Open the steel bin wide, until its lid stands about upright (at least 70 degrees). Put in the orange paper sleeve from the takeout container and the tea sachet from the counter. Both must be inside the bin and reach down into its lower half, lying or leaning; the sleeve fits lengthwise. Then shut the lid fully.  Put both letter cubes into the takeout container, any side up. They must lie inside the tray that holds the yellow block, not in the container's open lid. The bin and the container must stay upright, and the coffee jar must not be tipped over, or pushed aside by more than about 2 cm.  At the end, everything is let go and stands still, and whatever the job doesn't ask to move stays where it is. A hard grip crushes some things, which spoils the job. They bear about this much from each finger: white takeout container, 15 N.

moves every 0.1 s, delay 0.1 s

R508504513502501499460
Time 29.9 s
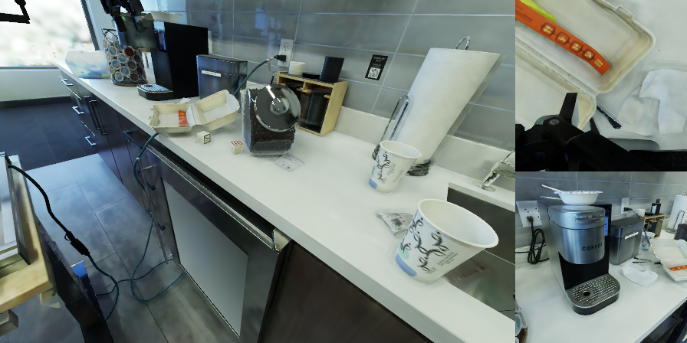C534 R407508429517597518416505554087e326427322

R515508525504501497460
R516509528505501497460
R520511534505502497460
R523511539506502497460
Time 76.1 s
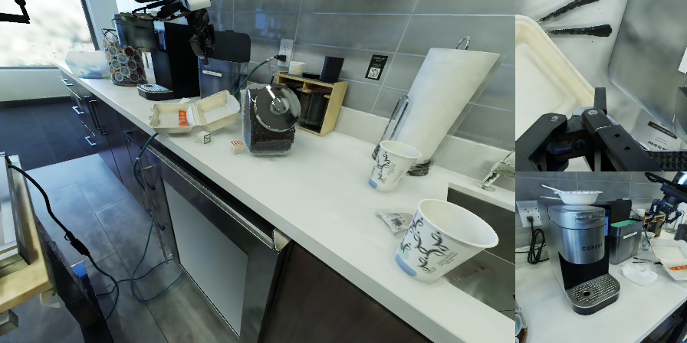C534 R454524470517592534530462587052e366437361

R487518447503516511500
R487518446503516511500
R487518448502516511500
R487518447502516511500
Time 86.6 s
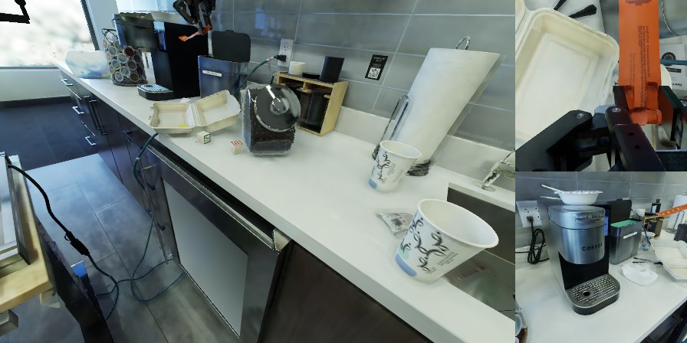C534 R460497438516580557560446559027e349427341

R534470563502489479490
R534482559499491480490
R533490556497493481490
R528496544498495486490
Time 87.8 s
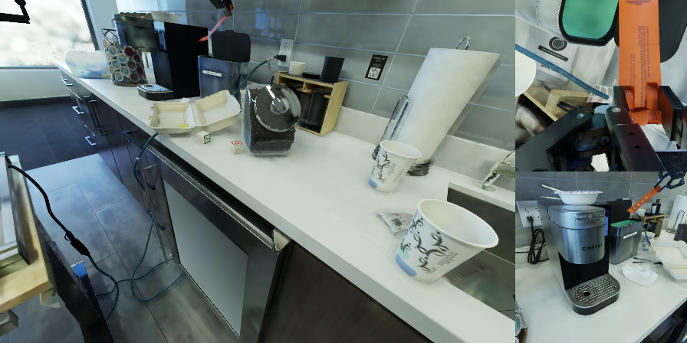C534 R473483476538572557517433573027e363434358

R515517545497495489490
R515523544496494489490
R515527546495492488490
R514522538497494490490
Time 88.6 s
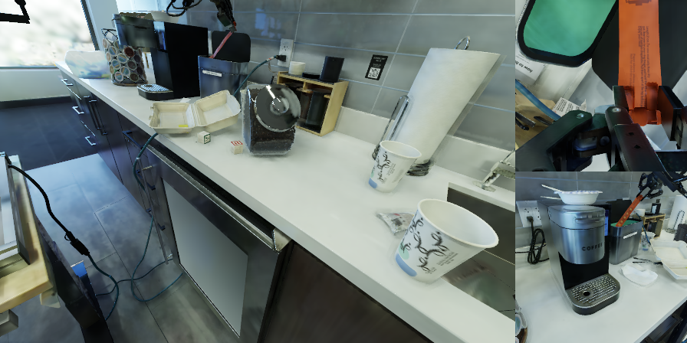C534 R475495495543572555495441581027e371444372

R504549530491485493490
R502551528491484493490
R503537522494488495490
R501537520493489495490
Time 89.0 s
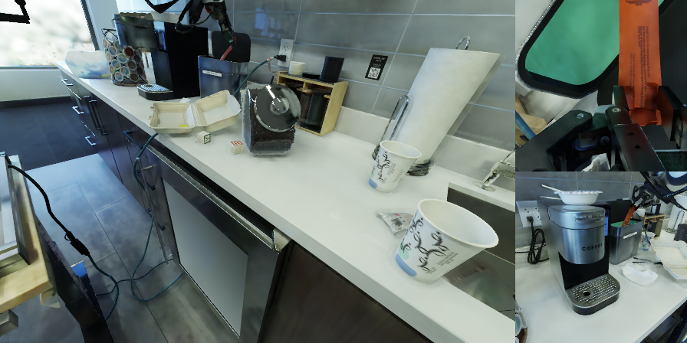C534 R475508501540575553481450585027e375450377

R500535518492489495490
R499535518491489495490
R499529516493491496490
R500527514493493496490
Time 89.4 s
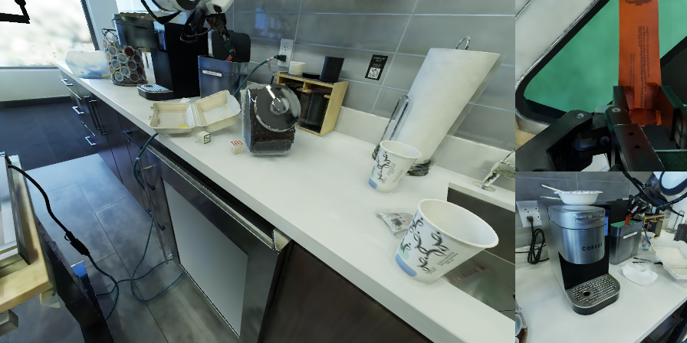C534 R474517505539578550472459587027e377455381

R501524511494494496490
R501523509494494496490
R502521508494495497490
R502519507495495497490
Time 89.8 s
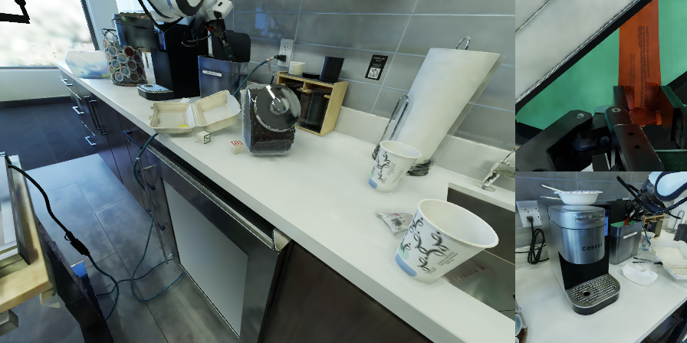C534 R473522507538579547468464587027e378457383

R503518507495496497490
R503517507495496497490
R502517507496496497490
R502517507496496497490
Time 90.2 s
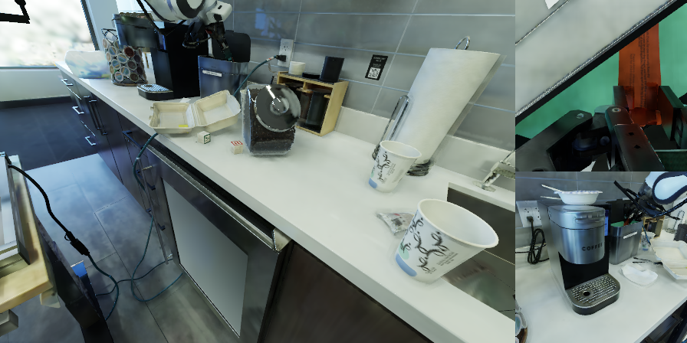C534 R472525507539581544465470588027e377459385

R503514506497497498518
R504512505498497499518
R504509505499498499518
R504508504499498499513
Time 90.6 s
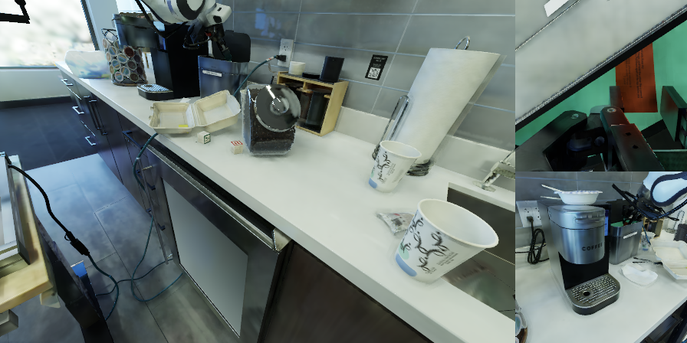C534 R471527508539582542463472589037e377460386

R504509504
R504509504
R503508504
R503506503
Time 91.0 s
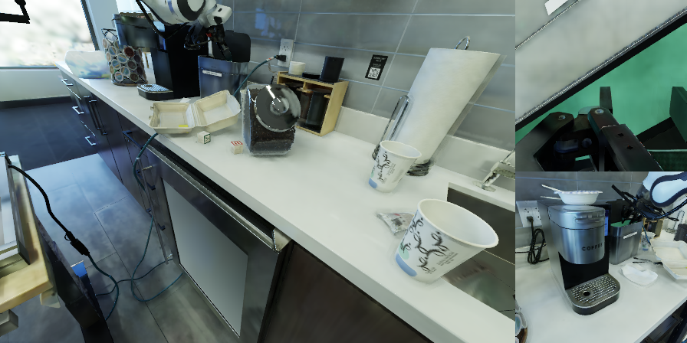C534 R472528508539582542462473589045e378461387

R502503502
hold
R500498500
R499498500
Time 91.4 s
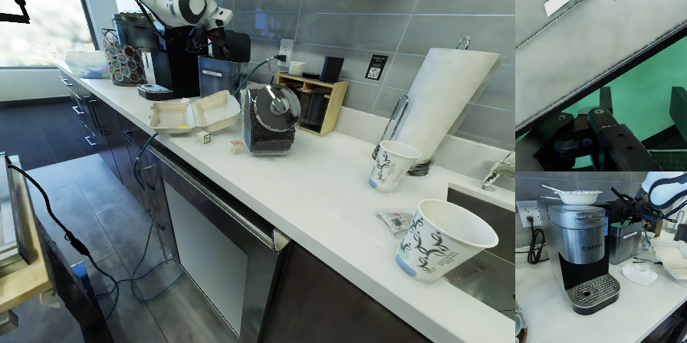C534 R473530509539582542461474588045e378463388

hold
hold
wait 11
R499493497497494497500
R499487496494488494500
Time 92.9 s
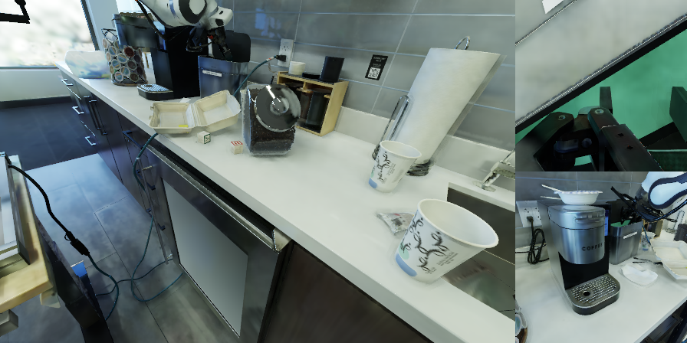C534 R473529509539582542461473588045e378463387

R498482493493482490519
R497479490492479489519
R496480487493477487517
R495481484495477486508
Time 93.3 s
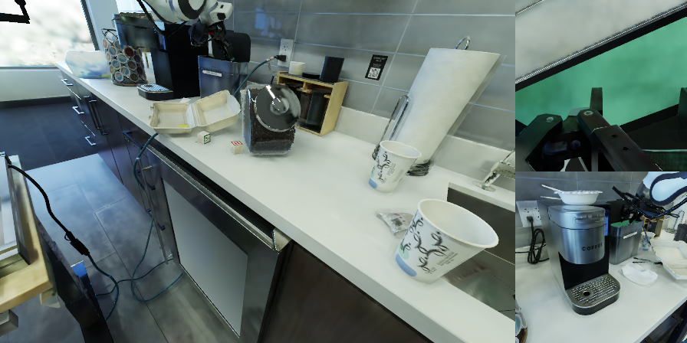C534 R473525509539581544445482582060e378461386

R494481483496476485500
R493481482497476485500
R492477481497475485500
R491474481497475485500
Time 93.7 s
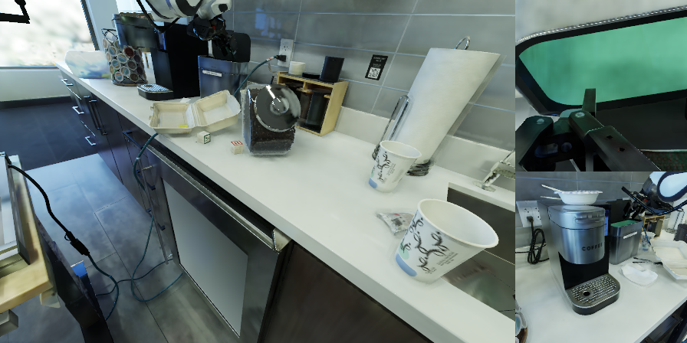C534 R472520507539578549429492569064e378456381

R491470481497475484500
R491467482498476484500
R491464482498476485500
R491462483498476485500
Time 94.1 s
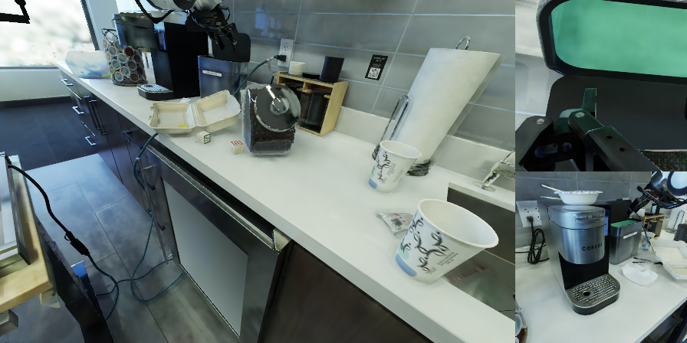C534 R471511502537573558412507547064e379450373

R493462484498476484500
R494462486499477484500
R496465489499477483500
R498467493499477483500
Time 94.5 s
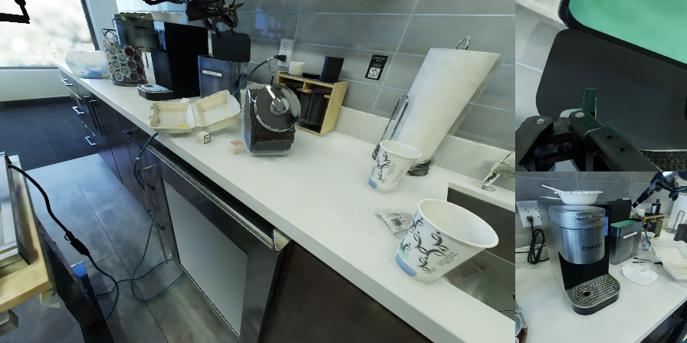C534 R469500499533569564406522525064e379445365

R500471498499477483500
R503474503499478484500
R506479510499477485500
R509483518499477485500
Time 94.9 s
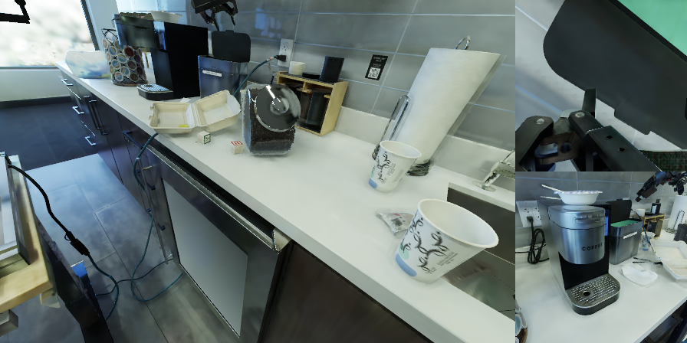C534 R468492498529565570408538502064e380444361

R514487527500476486500
R519490533501476486500
R523500537502481489500
R526509539503487492500
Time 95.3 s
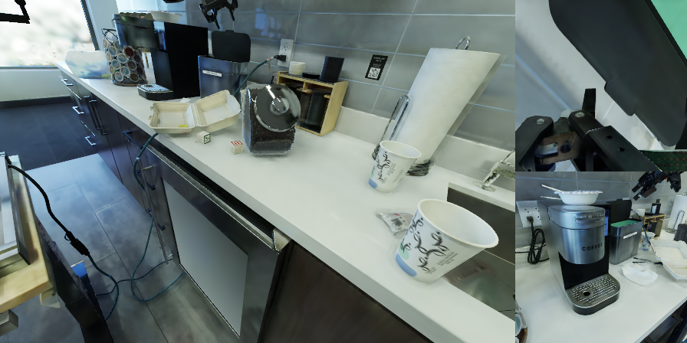C534 R467490504521564574416550480064e385448362

R525515536503493495500
R522517533502496497500
R521515526
R521511520
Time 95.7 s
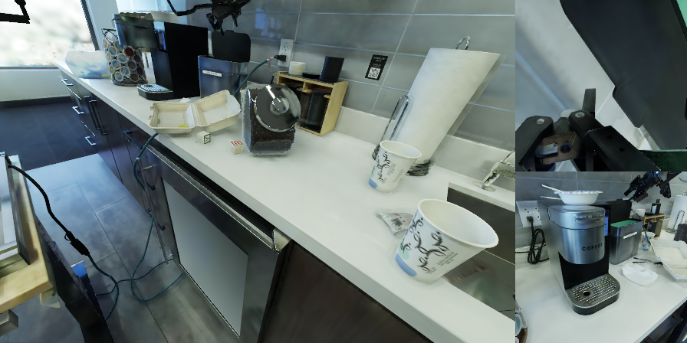C534 R469496513517562576420554473064e391457368

R518509511
R516509504
R513510497
R511510492
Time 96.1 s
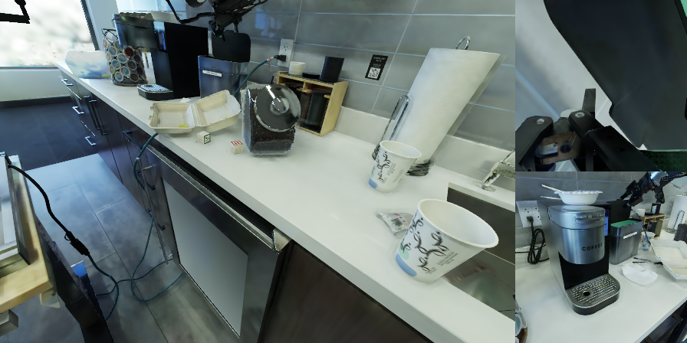C534 R470500517515562577420554472064e393462371

R506509486501502498481
R502509480501502498481
R494510471500501498483
R488510464499501499492
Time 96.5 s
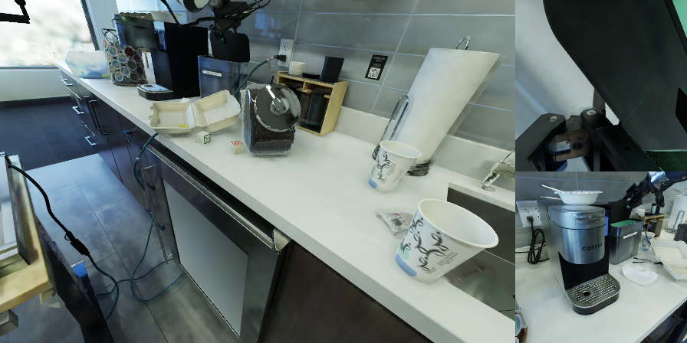C534 R470503516516561577421555473049e393461370

R485511461
R484511460
R486515463
R487518466
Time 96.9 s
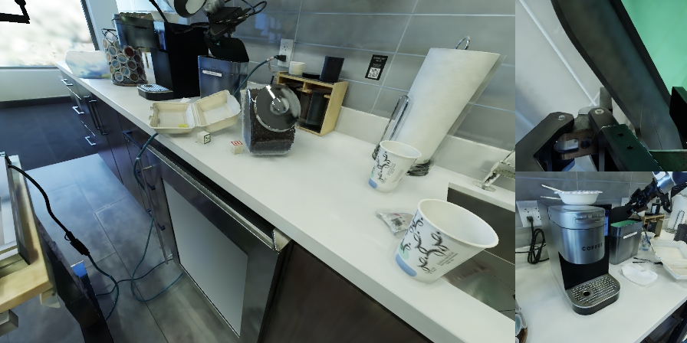C534 R465508508516562577420554473045e393456363

R490519469
R491517472
R496508479
R497503481
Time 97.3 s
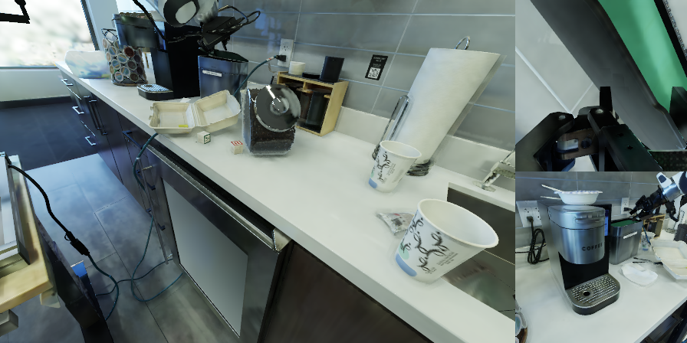C534 R460516501515563576420554472045e392453357

R497499482501501498500
R498499482
R498496482
R500492484502502498500
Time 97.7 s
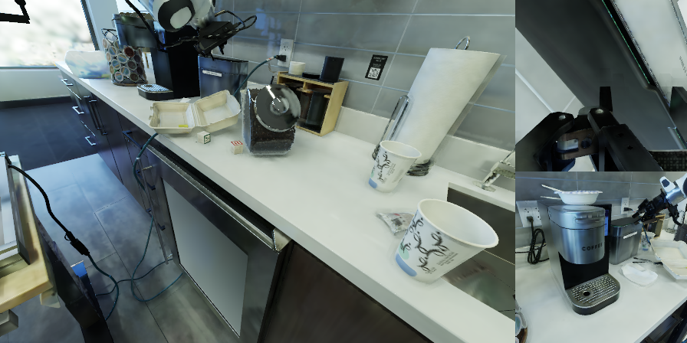C534 R458520498515563576420554472045e392452354

R500490485502502498500
R500489486501502498500
R500489486501502498500
R500488486501502497500
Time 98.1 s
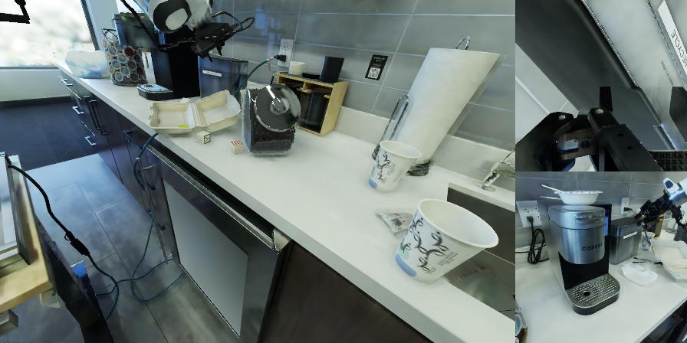C534 R456521495515563576420553472045e392450352

R501488488501501497500
R503488491501501497500
R505488493
R506488495502502498500
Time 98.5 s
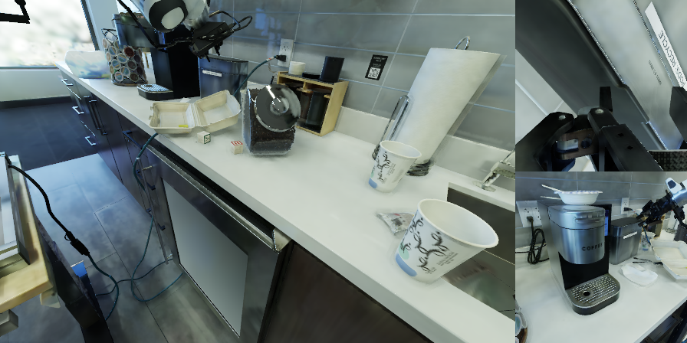C534 R455521493515563576421554472045e391449350

R507488496502502498500
R507487497502502498500
R506489497
R504492498
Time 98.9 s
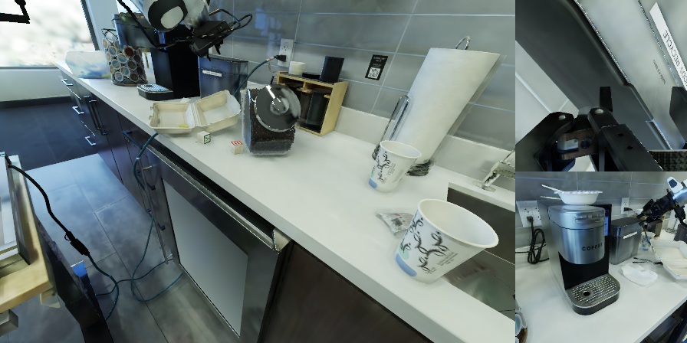C534 R456519492517562577421555473045e391448350

R501496499
hold
hold
hold
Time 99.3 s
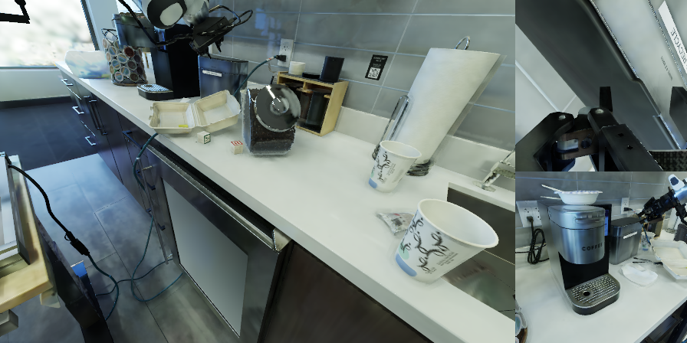C534 R456517492518561577421556474045e390448349

hold
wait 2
R502506487498505504508
R503513474495509508508
R504518461493514511507
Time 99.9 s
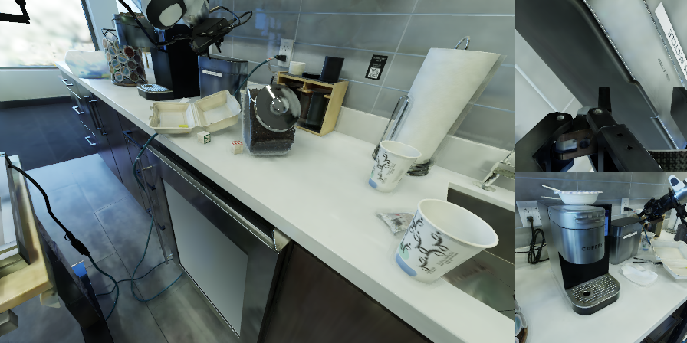C534 R456518491518562577420554475050e389447349

R504520453491516512500
R502518457491514510500
R501518455491514510500
R500518454490515511500
